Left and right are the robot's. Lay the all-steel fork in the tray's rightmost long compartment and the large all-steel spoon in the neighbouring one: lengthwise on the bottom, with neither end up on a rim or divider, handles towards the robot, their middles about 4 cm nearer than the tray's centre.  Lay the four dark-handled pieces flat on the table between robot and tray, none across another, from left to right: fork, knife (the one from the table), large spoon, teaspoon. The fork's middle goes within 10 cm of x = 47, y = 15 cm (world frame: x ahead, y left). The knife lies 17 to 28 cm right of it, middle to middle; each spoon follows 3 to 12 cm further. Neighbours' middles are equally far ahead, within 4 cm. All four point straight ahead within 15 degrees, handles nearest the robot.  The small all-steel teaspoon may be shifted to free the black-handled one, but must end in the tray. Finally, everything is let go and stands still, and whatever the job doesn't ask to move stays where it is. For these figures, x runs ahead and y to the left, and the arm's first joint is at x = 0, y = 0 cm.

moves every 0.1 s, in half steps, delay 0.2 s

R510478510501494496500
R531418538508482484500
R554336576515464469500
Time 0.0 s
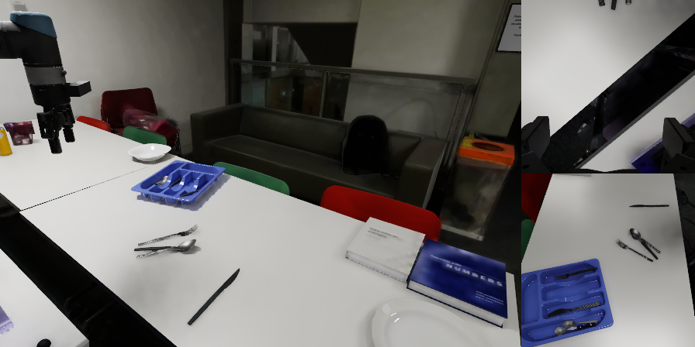C524 R374569431500600499520499402085

R570254610523446454500
R557284594519454461500
R551252604521448455500
R535254599520450454500
R523308576516460464500
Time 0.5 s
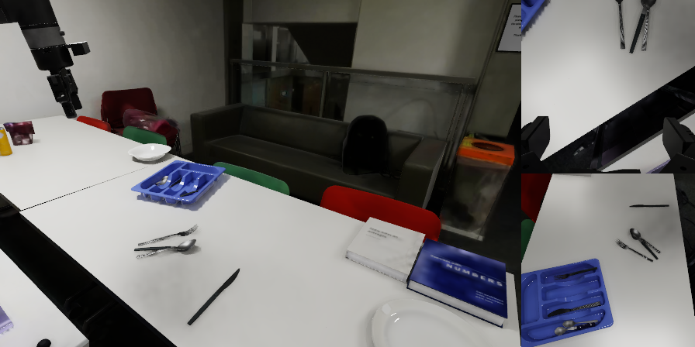C524 R383542443517598509540502408085

R514340561511468470500
R507398539508480481500
R504440524505488488500
R500468513502492494500
R501486506
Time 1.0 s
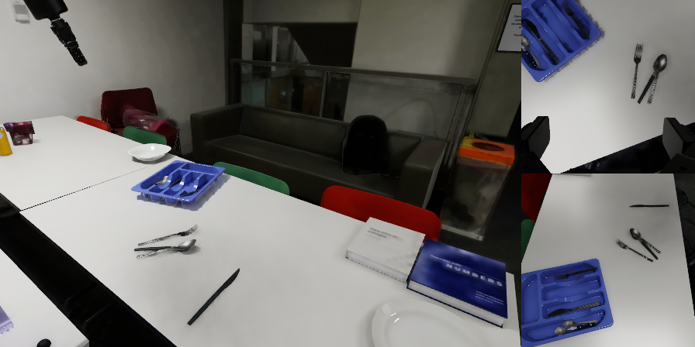C524 R386517453530593520555501417085

R500494503
hold
hold
hold
hold
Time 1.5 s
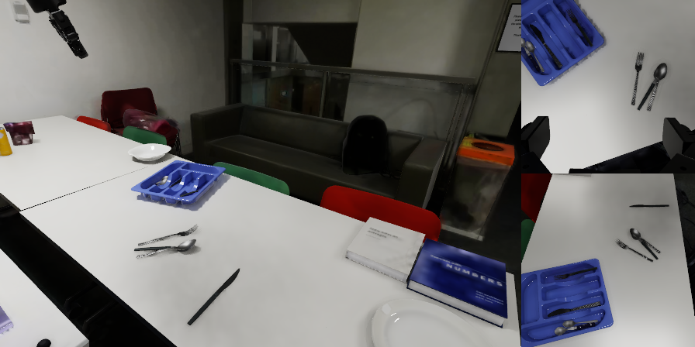C524 R386515454531593522557500418085

hold
R506506505
R522516521496498502500
R547534547492492504500
R579556578488486505500
R608586607482480509500
R636618637478476511500
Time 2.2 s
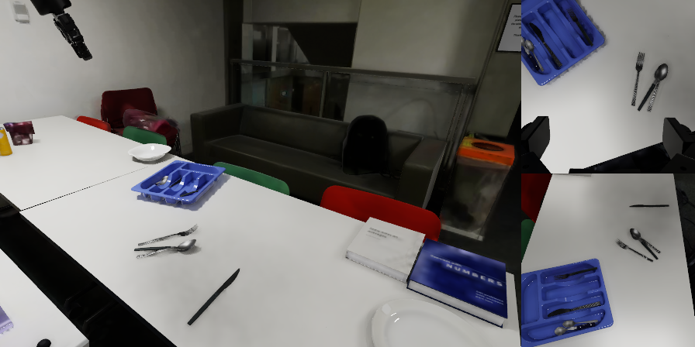C524 R389517457529594520559499419085

R652656661474470512500
R621632630480476509500
R626664643478474511500
R627698651476470514500
R600664621481476510500
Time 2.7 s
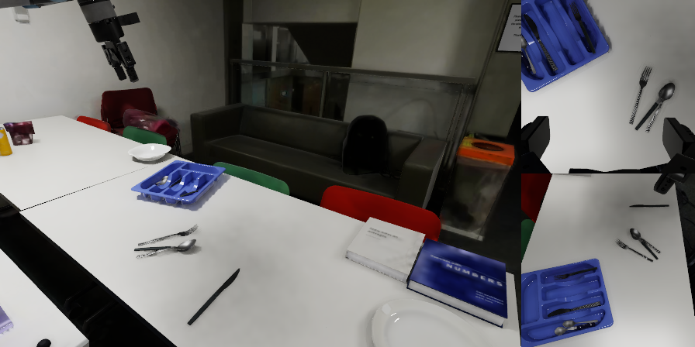C524 R409536477521597513569494428085

R605704633477472512500
R601740638476470514500
R579698612481476510500
R577732615480472512500
R566756612479470513500
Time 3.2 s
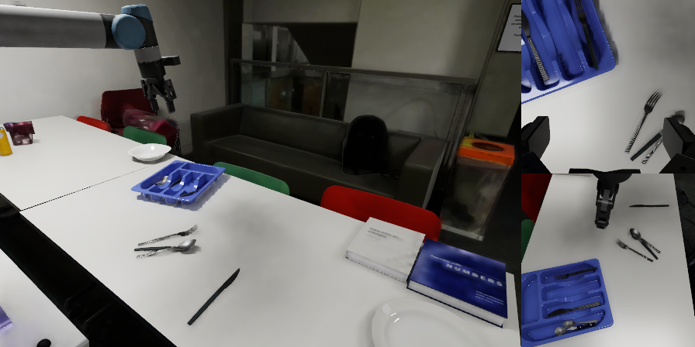C524 R425566498513599503579491440085

R550706588483476512500
R542726584483476512500
R533730576483476512500
R527732568483476512500
R520714558485478511500
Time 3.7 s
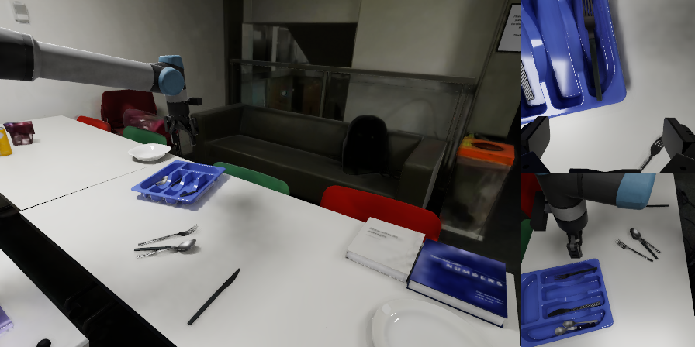C524 R433599512507600495587492452085

R513668541488484508500
R507614526493490505500
R503568515496494502500
R501536508
R502518504
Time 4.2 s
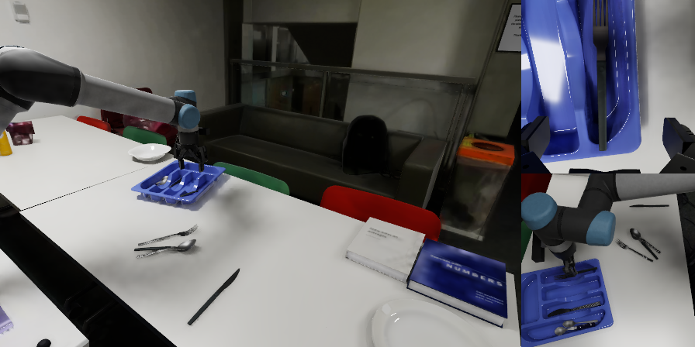C524 R436625519503599489591493460085

R500508503
R502504501
hold
hold
hold
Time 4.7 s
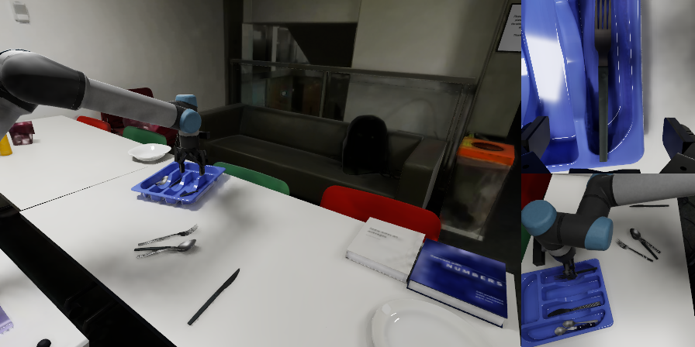C524 R436628520503599489592493461085

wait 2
R500512500500500500460
R500524500499500502460
R500536500499500502460
R498544499
R498548499499500502460
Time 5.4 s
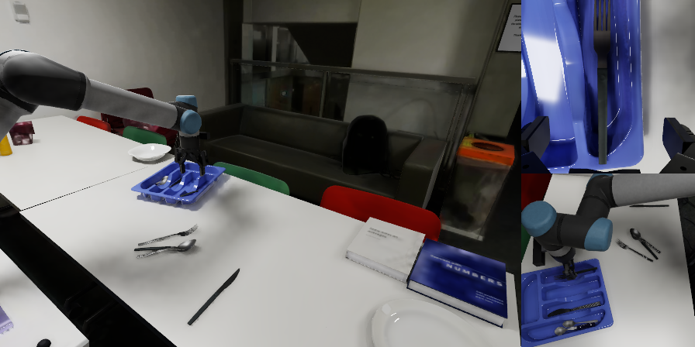C524 R436629520503599489592493461074

R497552497500500500462
R497552497500500500475
R497544497500500500475
R497544497499500502483
R497546497
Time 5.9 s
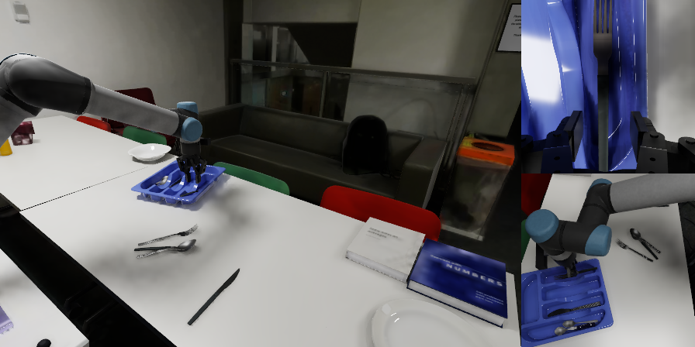C524 R436636520503599489592493461024

R495546496
R495544496
R495540496
R495534496
R497530497
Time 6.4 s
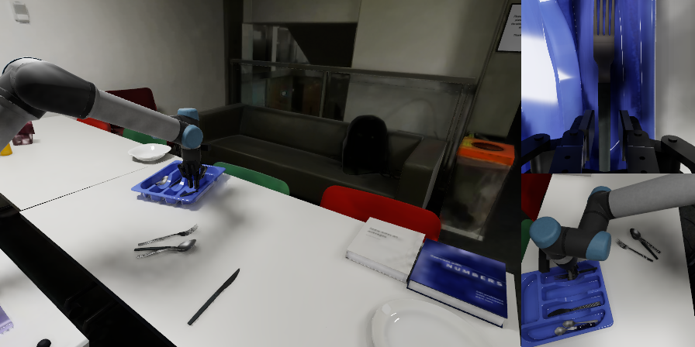C524 R436642520503599489592493461020

R497524497
R497520497
R497516497
R495512496
R495510496
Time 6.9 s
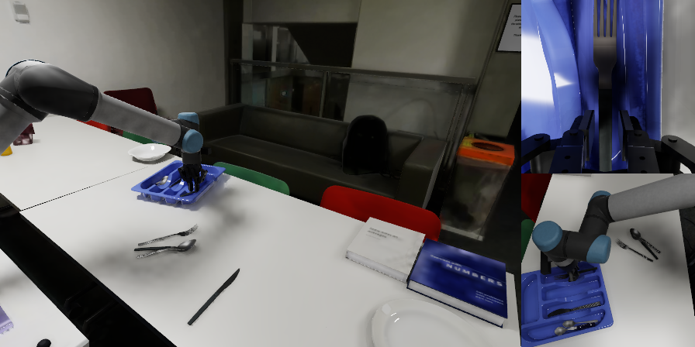C524 R436645520503599489592493461020

R495508496
R495506496500500500480
R497506497500500500480
R497504497500500500480
hold
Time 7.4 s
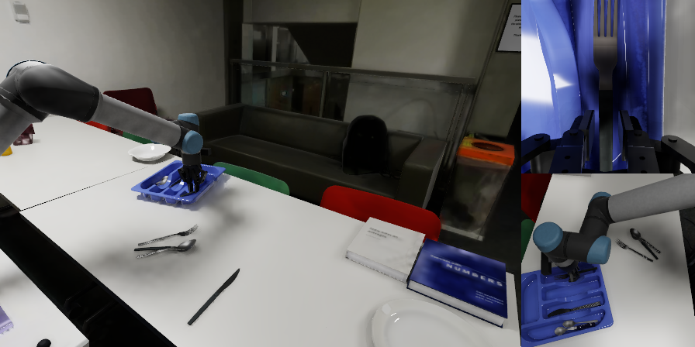C524 R436646520503599489592493461020

R498500499500500500489
R498500499500500500489
R498500499500500500489
hold
hold
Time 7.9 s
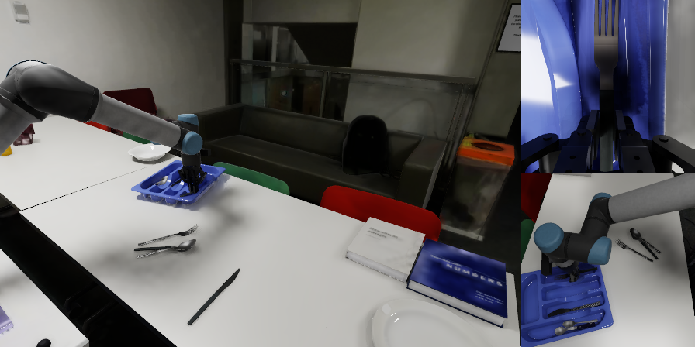C524 R436646520503599489592493461011

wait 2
R498492499
R498484499
R498438499
R498394499
R484372492
R467366483
R469394485
R476426488
R485454493
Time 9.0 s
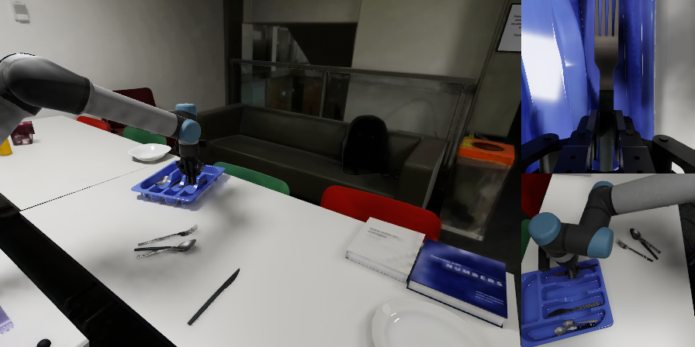C524 R433632518503599488592493461011

R493470496
R497480497
R498484499
R500488500
R500492500
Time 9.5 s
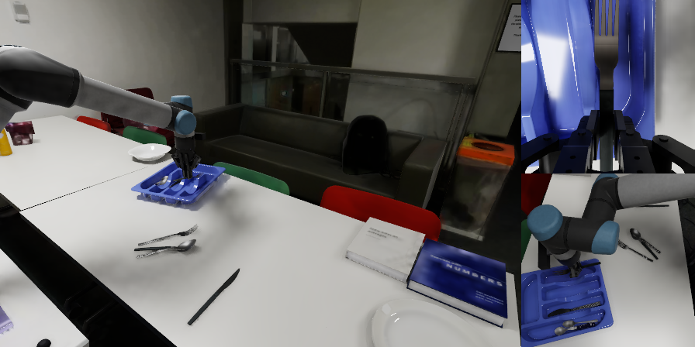C524 R431628517503599488592493461011

R502496501
hold
hold
hold
R494502501
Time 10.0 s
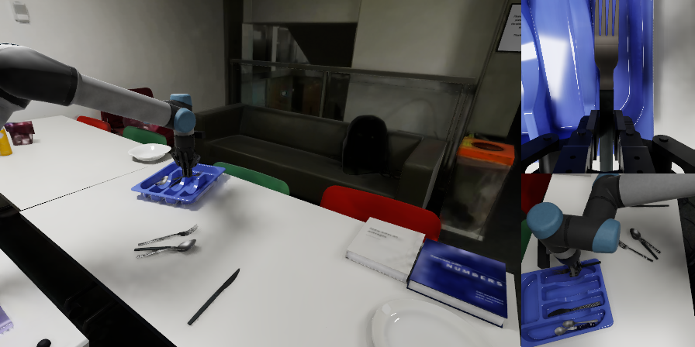C524 R431627517503599489592493461011

R478506498501502498490
R454510493505504497490
R422516485508506494490
R389520474510510490490
R358526461515512489490
R331530444516514487490
R311534427519516487490
R298534409521516487490
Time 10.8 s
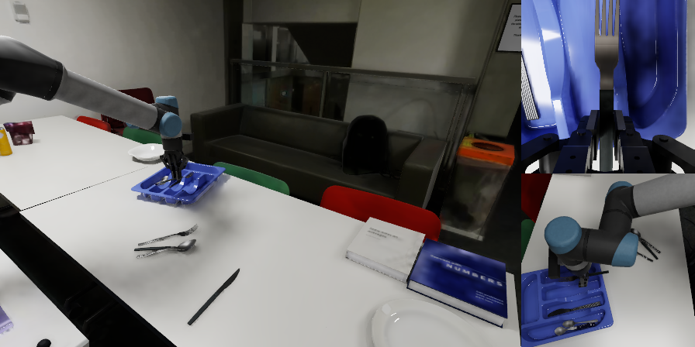C524 R416629514507600494589491456011

R291536392521516487490
R291534380523516488490
R298532370522516489490
R315530369520514491490
R339526375519512492490
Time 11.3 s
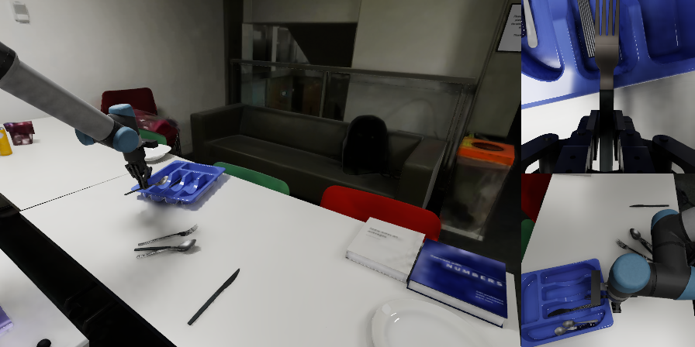C524 R386634499514599504585490448011

R367520391515510494490
R402516417511508496490
R436510445507504498490
R463506467
R481504482
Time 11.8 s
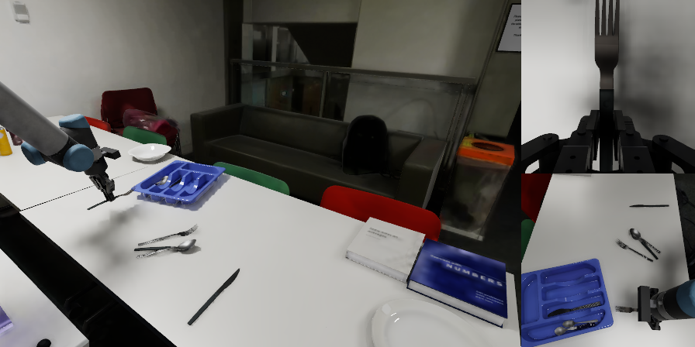C524 R365637484517598511581492442011

R490502490
R495502493
R497502497
hold
hold
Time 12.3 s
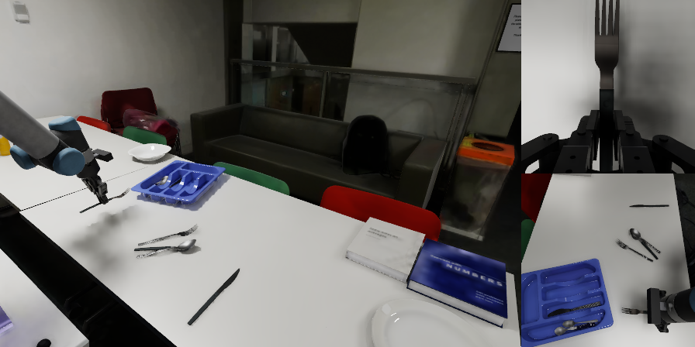C524 R363637481518598512581492442011

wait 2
R500514500
R500526500
R501536498
R501544498
R501548498
R501548498
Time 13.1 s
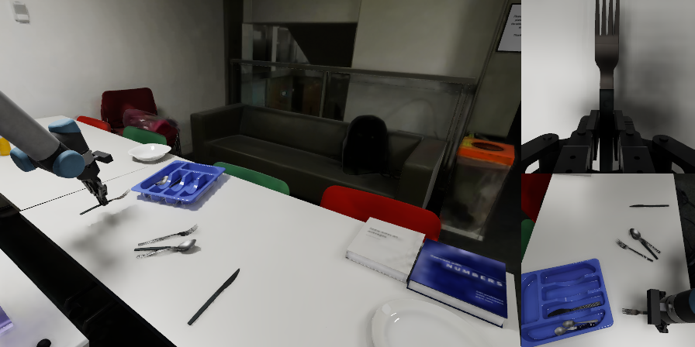C524 R363640481518598512581492442011

R501546498
R501542498
R501538498
R501532498
R501528498
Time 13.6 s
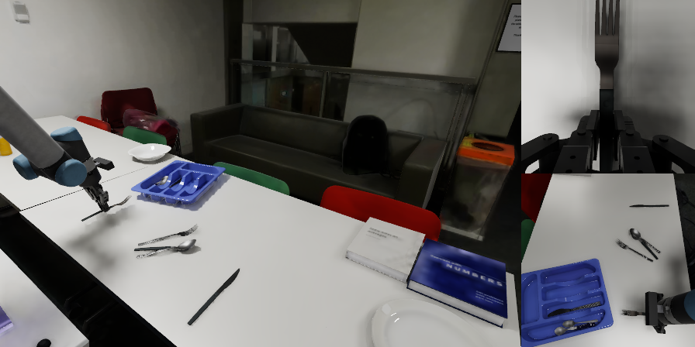C524 R363647481518598512581492442011

R501522498
R501516498
R500510497500500500514
R500506497500500500508
R500504497500500500508
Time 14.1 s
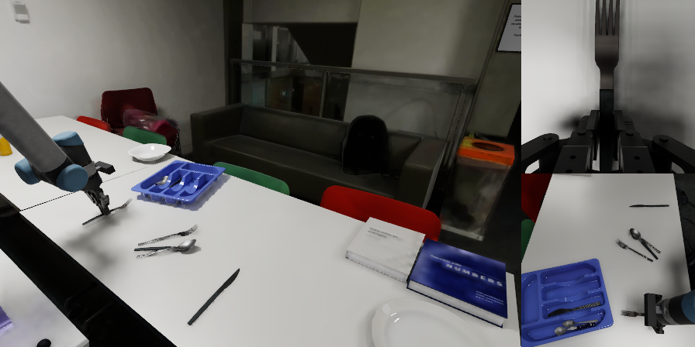C524 R363650482518598512581492442011

R501504498500500500508
hold
hold
hold
hold
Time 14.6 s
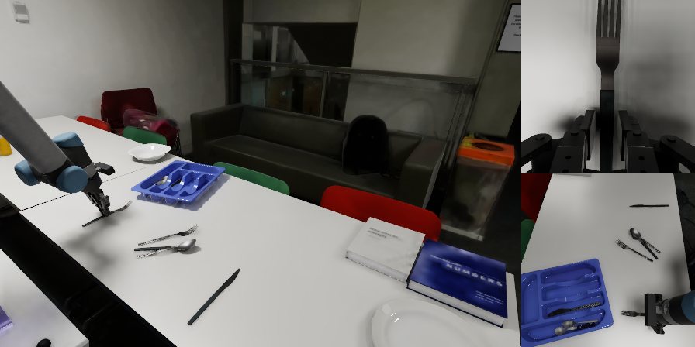C524 R363650481518598512581492442019

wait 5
R499482502
R499466502
R504458498
R511454496
R511464496
R511474499
R507484501
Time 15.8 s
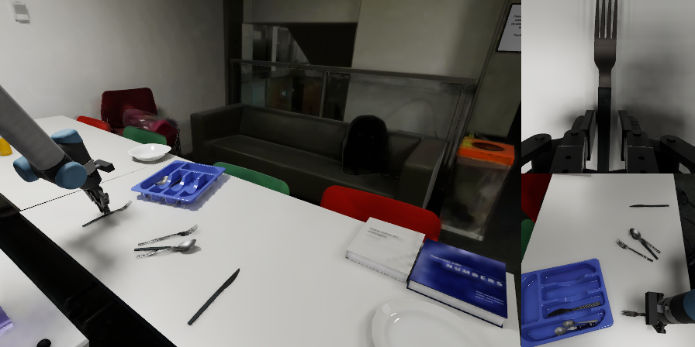C524 R363646480518598512581492442019

R506490502
R503492503
R503494503
R503494503
R503496503
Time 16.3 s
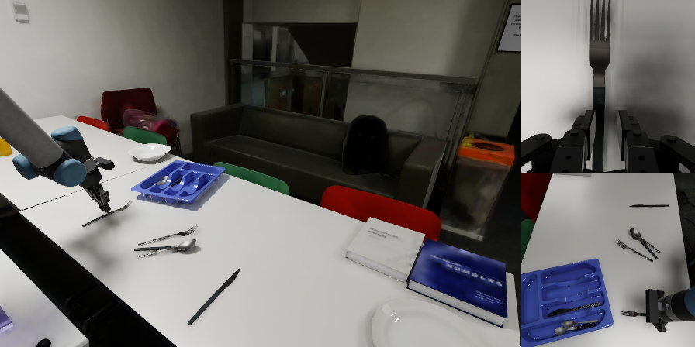C524 R364645480518598512581492442019

hold
hold
hold
hold
hold
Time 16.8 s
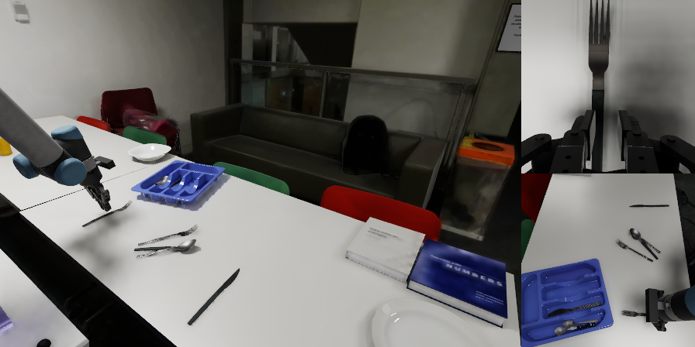C524 R364644481518598512581492442019

R517500496499504502500
R564500482496516505500
R630498462493530512500
R702494431490546518500
R757490393488560524500
R712490405491550521500
R724488376491554524500
R713486357494554523500
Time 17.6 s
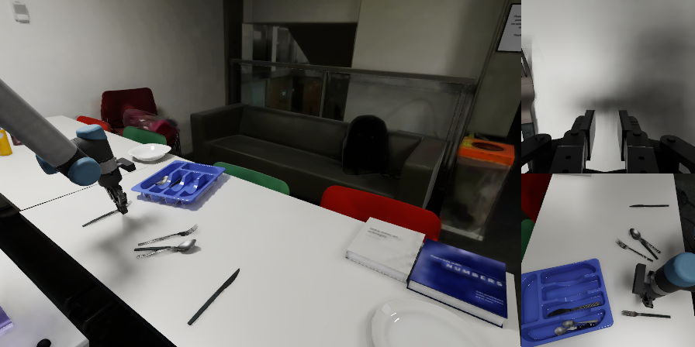C524 R390643472512599505568495427019

R665490382495542519500
R650488377496542517500
R615492398497532516500
R578494427498524512500
R548498451499514507500
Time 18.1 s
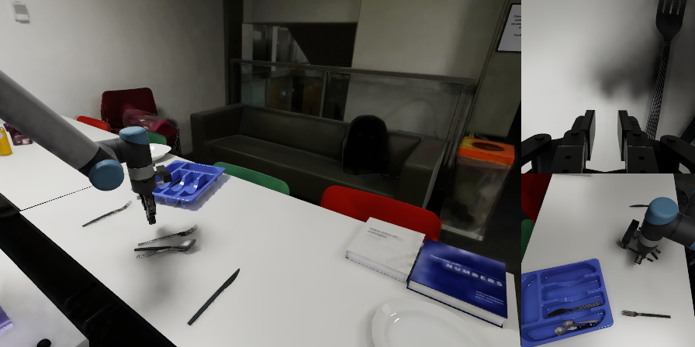C524 R417640454503600501549499413019

R524502473499508504500
R511504486
R505504494
R500504497
R498504499
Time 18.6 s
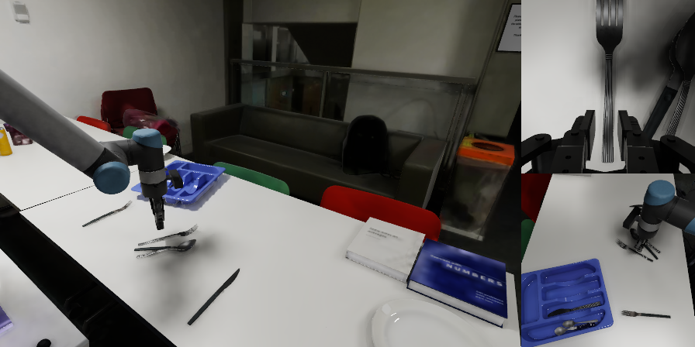C524 R423640448500600500544500410019

R498504499
hold
hold
hold
hold
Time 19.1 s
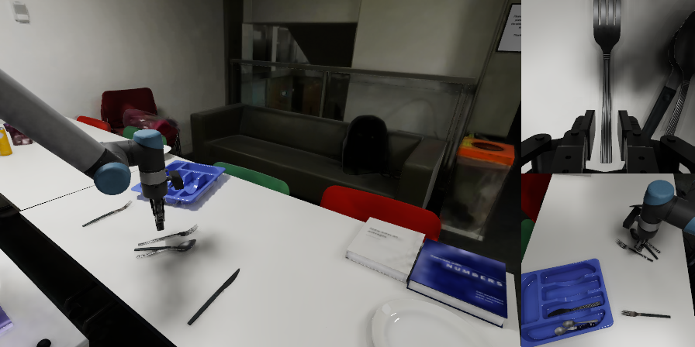C524 R423640448500600500544500410019

hold
R500512500
R500524500
R500534500
R499534502
R499536502
R497536500
R497534500
R497534500
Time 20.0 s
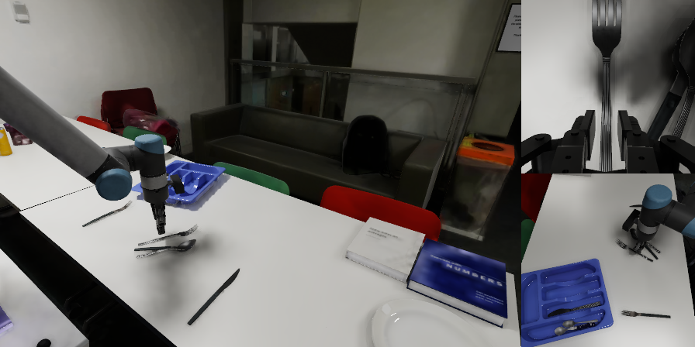C524 R423645448500600500544500410019

R497530500
R497526500
R497520500
R496516499
R496512499
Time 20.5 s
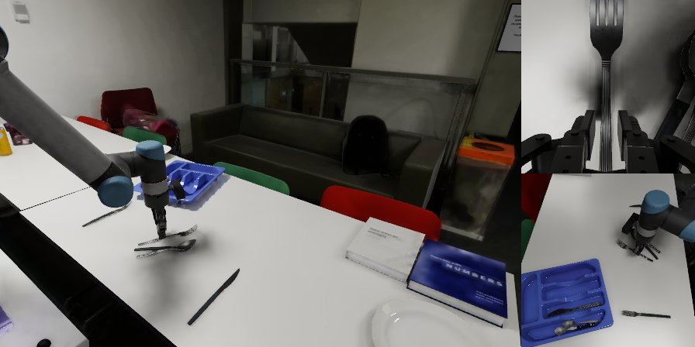C524 R424649448500600500544500410019

R496510499
R497506500
R497504500
R497502500500500500481
R497502500500500500481
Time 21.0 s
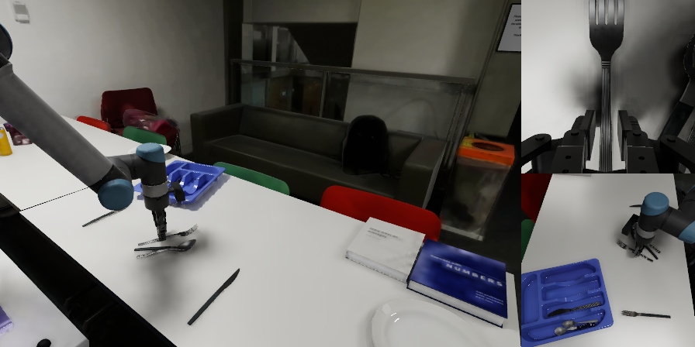C524 R423650448500600500544500410019

R497502500500500500481
hold
R498502499500500500491
R498500499500500500491
R498500499500500500491
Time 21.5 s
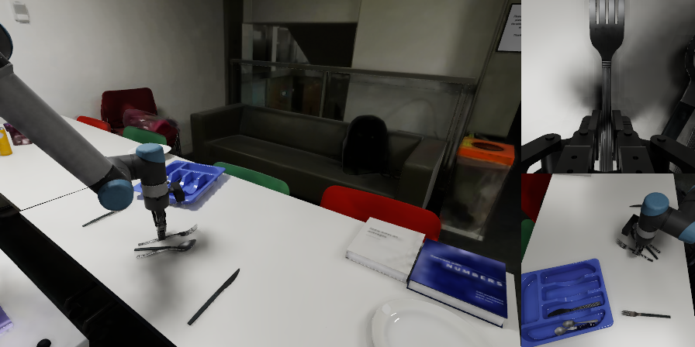C524 R423651448500600500544500410009

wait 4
R498492499
R498484499
R498472499
R498460499
R503440518
R509422539
R509432539
R510448532
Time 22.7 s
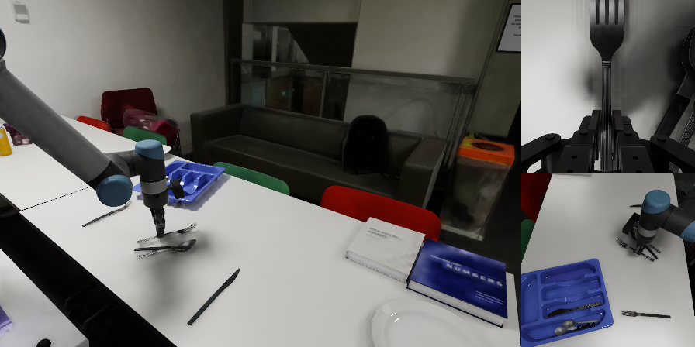C524 R423646449499600500544500410009

R506466521
R505478512
R505486507
R505488504
R503490503
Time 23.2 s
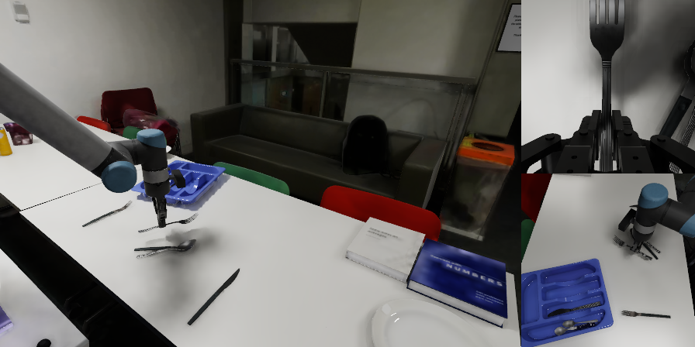C524 R423641453499600500544500410009

R504494501
R503496500
hold
hold
hold
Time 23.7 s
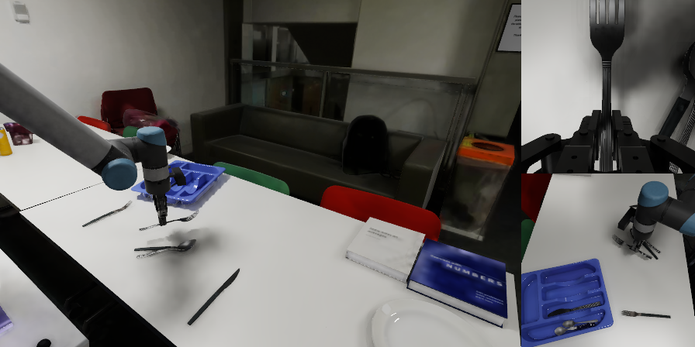C524 R424639453500600500544500410009

hold
R504502508500496500491
R519498531498488499491
R537494569496476499491
R555490613494462498491
R568486657493446496491
R572486699493434496491
R565486730491426495491
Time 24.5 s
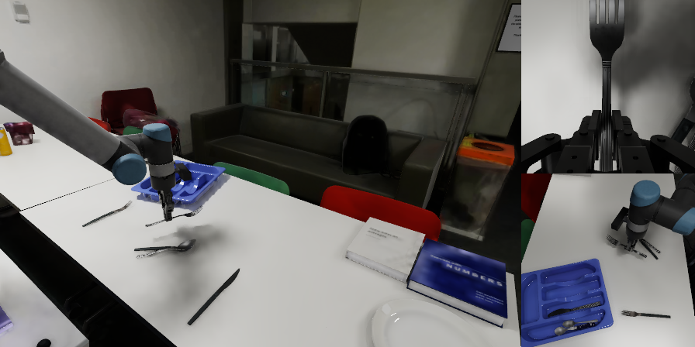C524 R429638462501600499553498415009

R551488752491420495491
R532494697493438496491
R515496699493438496491
R500500695493442496491
R490502691493442496491
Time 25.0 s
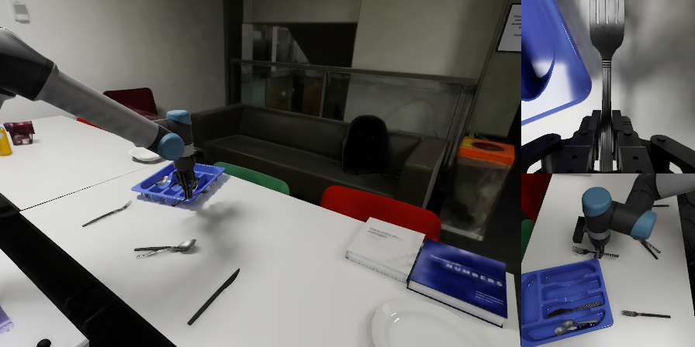C524 R438635495505600496580493440009

R481504674493448496491
R479506636494458498491
R482508591494472498491
R487508554496482499491
R491510526497490500491
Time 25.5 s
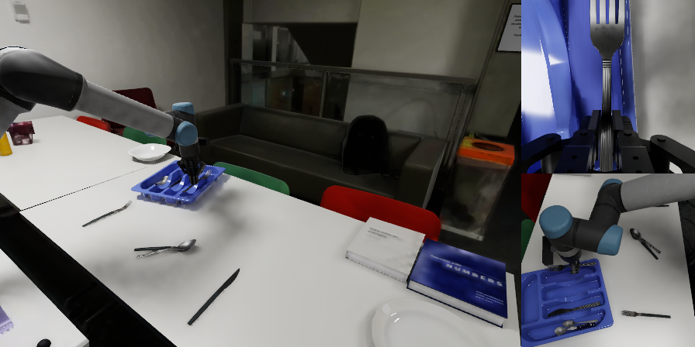C524 R437634520509599495592490463009

R494510513
R495510506
R496510502
R496508502
R497506500
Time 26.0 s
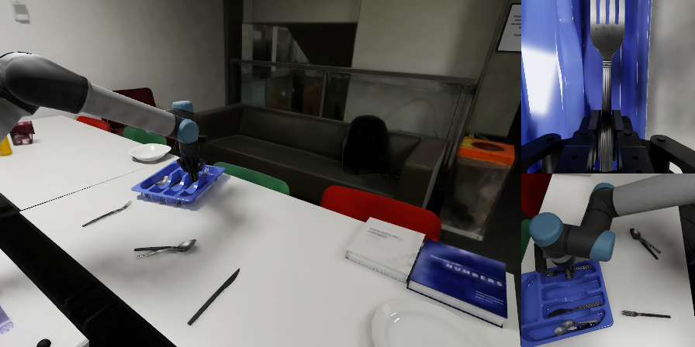C524 R436634523509599494594489467009

R500504500
hold
hold
hold
hold
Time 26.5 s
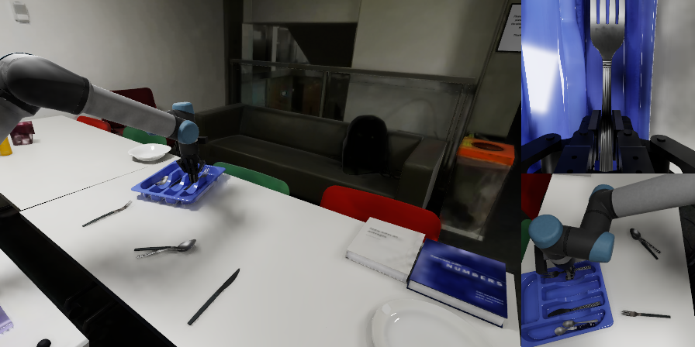C524 R436635523509599494594490467009

R500508500
R500518500
R500530500
R498540499
R498548499
R498550499
R500552497
R500548497
